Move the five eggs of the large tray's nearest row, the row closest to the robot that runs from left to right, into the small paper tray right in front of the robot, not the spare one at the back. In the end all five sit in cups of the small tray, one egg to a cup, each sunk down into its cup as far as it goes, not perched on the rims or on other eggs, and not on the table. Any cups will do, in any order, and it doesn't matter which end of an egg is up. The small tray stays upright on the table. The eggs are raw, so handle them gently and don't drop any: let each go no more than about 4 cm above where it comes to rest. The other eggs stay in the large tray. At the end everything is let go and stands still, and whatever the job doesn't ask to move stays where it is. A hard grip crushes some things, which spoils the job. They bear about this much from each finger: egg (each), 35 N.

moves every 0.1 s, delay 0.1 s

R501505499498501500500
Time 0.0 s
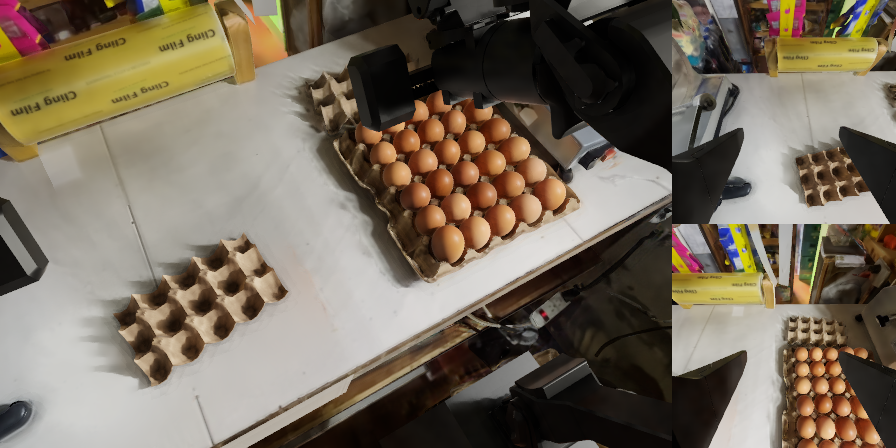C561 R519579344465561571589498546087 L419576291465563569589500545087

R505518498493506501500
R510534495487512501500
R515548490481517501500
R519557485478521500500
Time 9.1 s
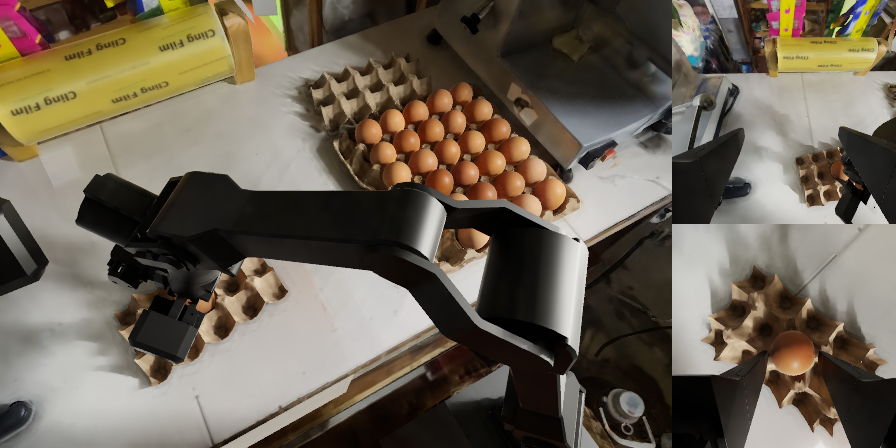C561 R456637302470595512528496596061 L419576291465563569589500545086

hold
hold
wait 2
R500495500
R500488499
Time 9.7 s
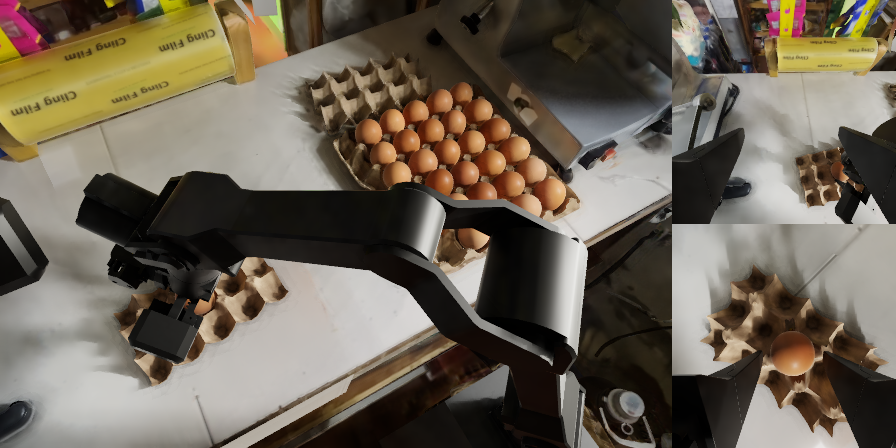C561 R456637302470595512528496596057 L419576291465563569589500545086

R500484500
R500484500
R500485500
R500489500
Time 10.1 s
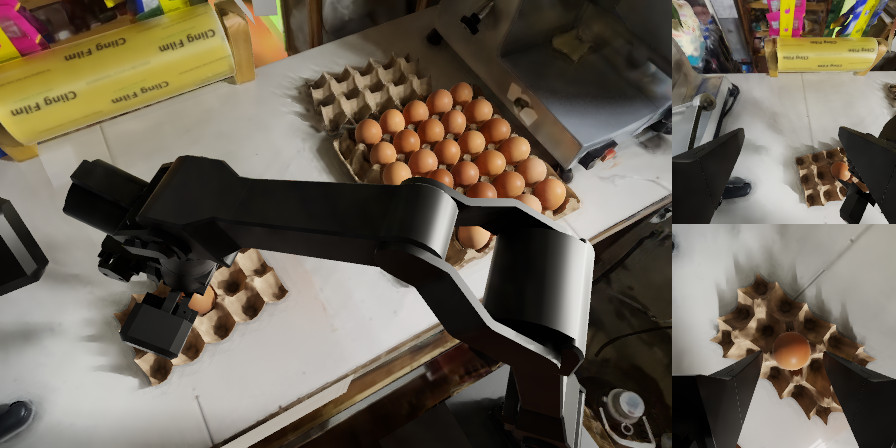C561 R456631302471595512528496596057 L419576291465563569589500545086

R500494500
hold
hold
hold
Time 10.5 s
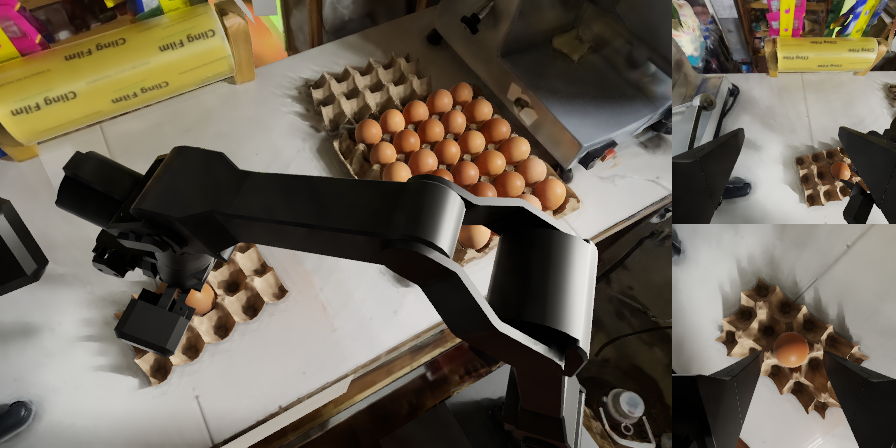C561 R456629302471595512528496596057 L419576291465563569589500545086

hold
R504500505500502500500
R517498518500509499500
R535495534500518499500
R554493547499527499500
R572493552499533499500
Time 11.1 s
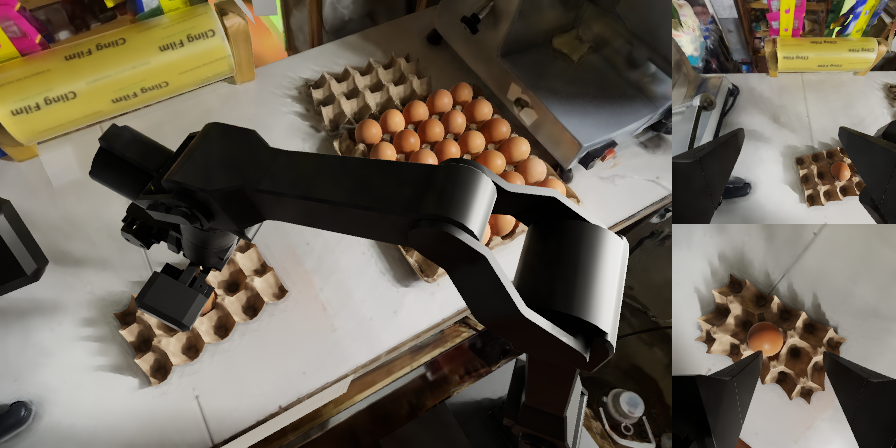C561 R465627311474595517544496590057 L419576291465563569589500545086

R586494550500538500500
R598496543500542500500
R603499532500544499500
R603502519500544499500
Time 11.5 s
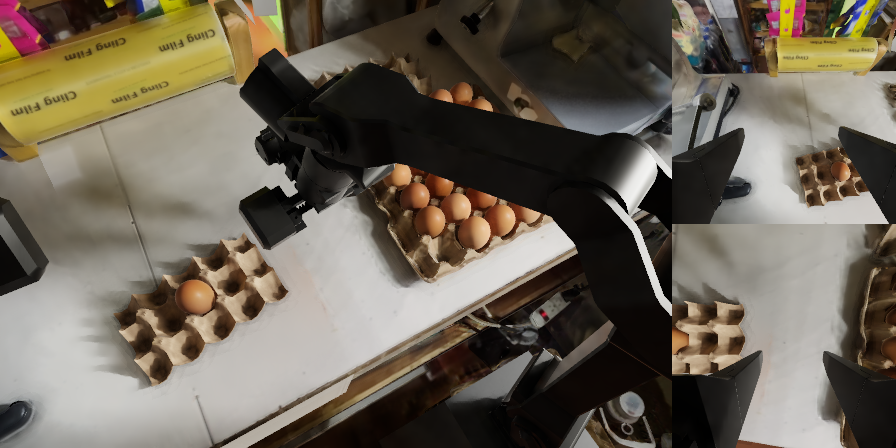C561 R499625330487595528584496555057 L419576291465563569589500545086

R599505506500543500500
R590507495501541501500
R577508487501536500500
R561508484501530500500
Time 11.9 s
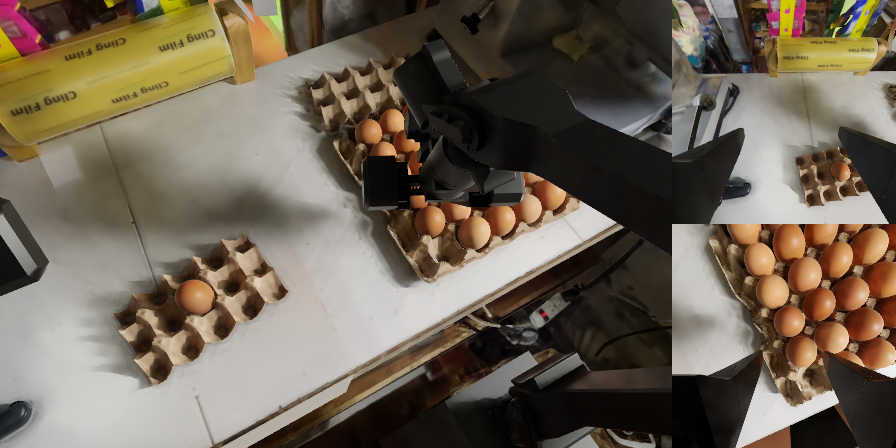C561 R536626332505595531600495499057 L419576291465563569589500545086

R544507485501522500500
R526505490500514500500
R510502496500505500500
hold
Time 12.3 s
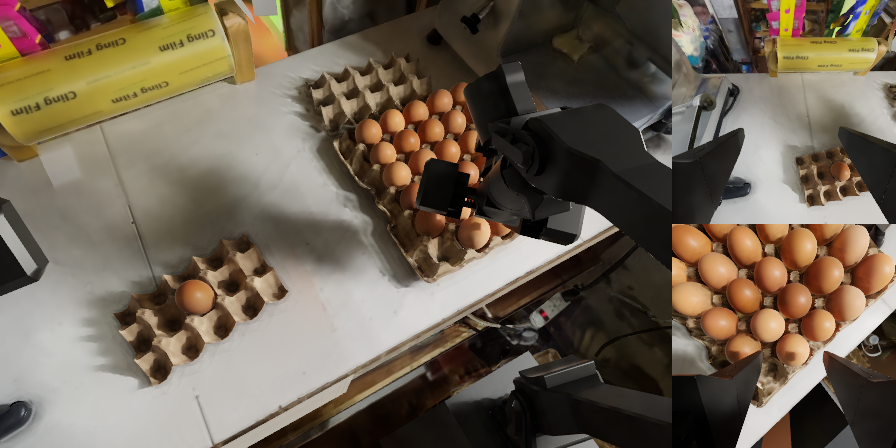C561 R551628327514595529596495472057 L419576291465563569589500545086

hold
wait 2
R500507500
R500512500
R500515500
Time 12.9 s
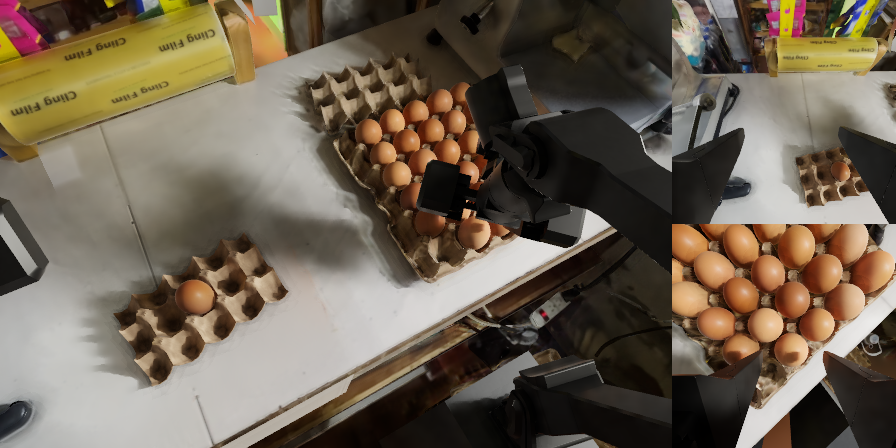C561 R551630327514595530596495472057 L419576291465563569589500545086

R500515500
R500516500
R500513500
R501508500
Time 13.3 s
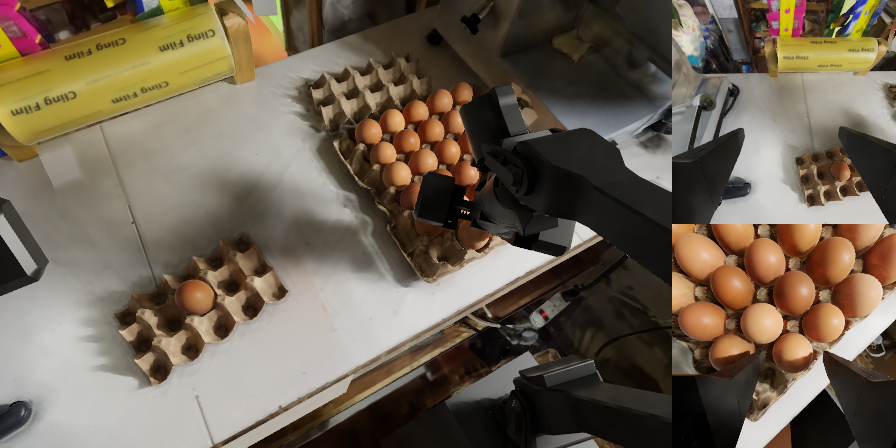C561 R551636327513595530596495472057 L419576291465563569589500545086

R500505500
R500502500500500500495
R500501500500500500495
R500500500500501500492
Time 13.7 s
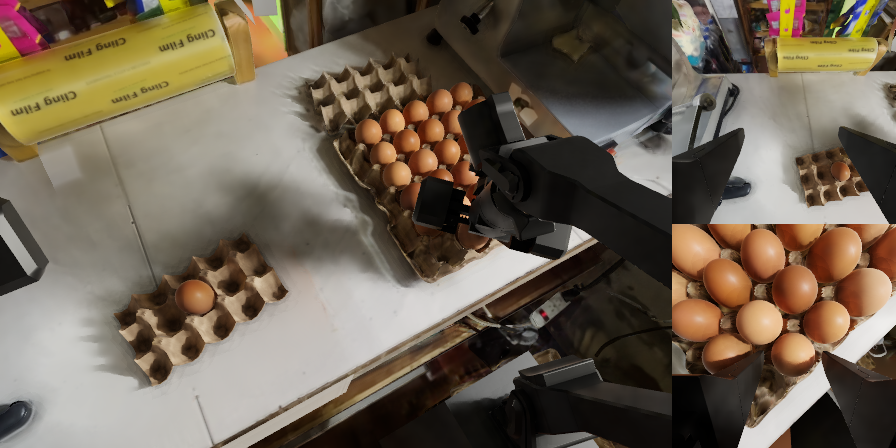C561 R551638327513595530596495472052 L419576291465563569589500545086

R500500500500500500492
R500500501500500500495
R500500500500500500492
R500500500500500500492
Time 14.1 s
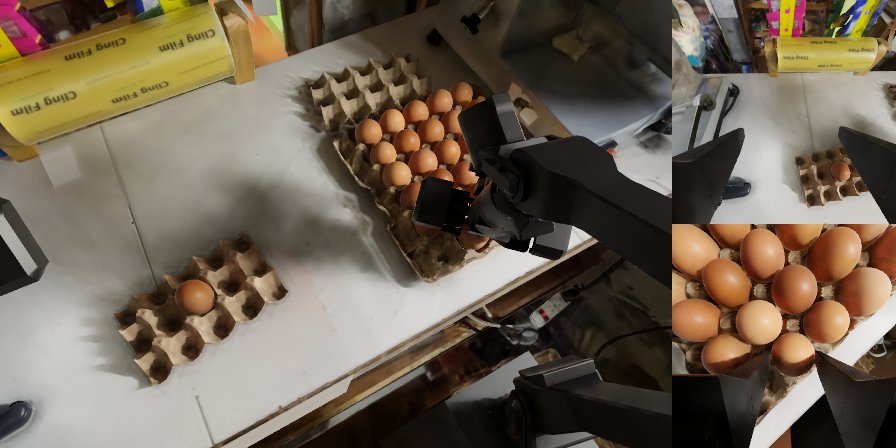C561 R551638327514595530596495472041 L419576291465563569589500545086

R500501500500500500493
R500500500500500500494
R500500500500500500495
R500500500500500500495
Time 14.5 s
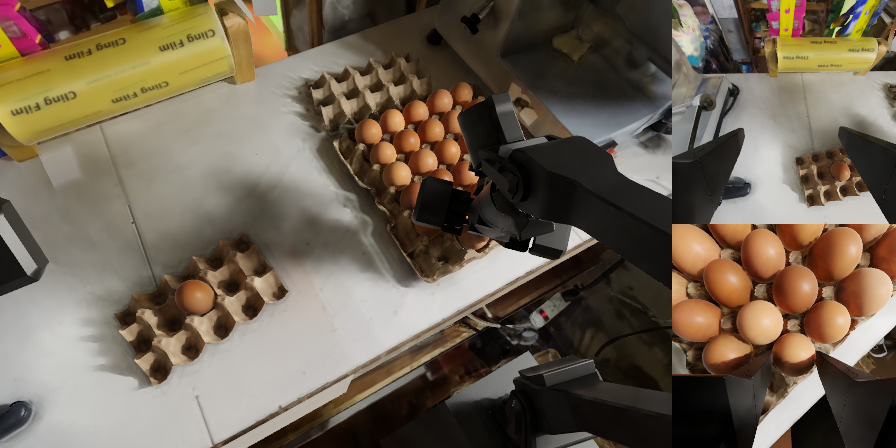C561 R551638327513595530596495472038 L419576291465563569589500545086

R500494500500500500506
R500488500
R500484500
R500484500
R500484501
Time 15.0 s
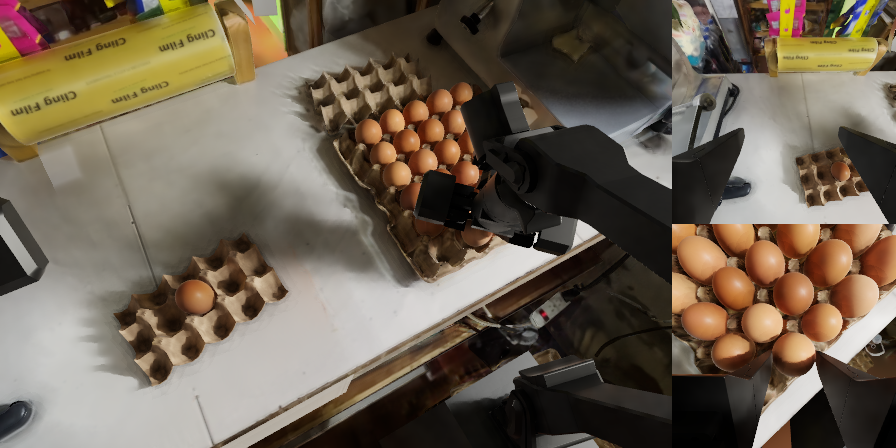C561 R551633327513595529596495472038 L419576291465563569589500545086

R500491501
R500490501
R500487500
R500484500
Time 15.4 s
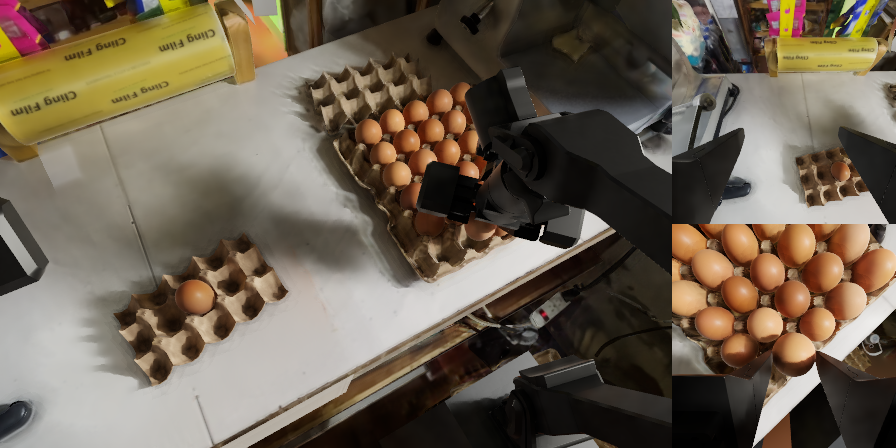C561 R551629327513595529596495472038 L419576291465563569589500545086

R500485501
R500485501
R500490500
R500496500
